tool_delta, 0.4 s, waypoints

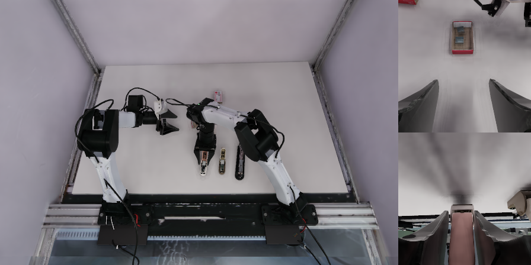R -9 927 384, -5 93 -37, 99 0 -13, 26. L -138 907 560, 95 26 15, 15 0 -99, 60. Camera 957, -3 87 49, 100 3 0

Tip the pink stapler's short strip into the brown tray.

R505499509500500500474 L500500500500500500499
